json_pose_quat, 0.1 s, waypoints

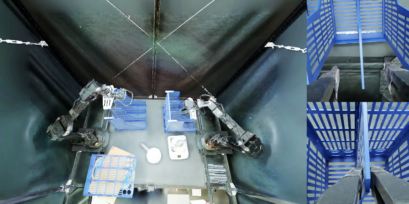R 164 -192 270, -2 72 -70, 100 6 2, 2. L 173 259 369, 3 -19 -98, -100 -4 -3, 41. Camera -185 17 1139, 44 -1 -90, 2 -100 2
{"right": {"position": [0.164, -0.192, 0.270], "rotation": [0.275, -0.629, -0.673, -0.276], "gripper": 0.002}, "left": {"position": [0.173, 0.259, 0.369], "rotation": [0.055, 0.716, -0.692, 0.077], "gripper": 0.041}}

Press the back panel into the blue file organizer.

{"right": {"position": [0.166, -0.193, 0.267], "rotation": [0.277, -0.633, -0.670, -0.272], "gripper": 0.000}, "left": {"position": [0.176, 0.256, 0.359], "rotation": [0.061, 0.721, -0.687, 0.061], "gripper": 0.042}}
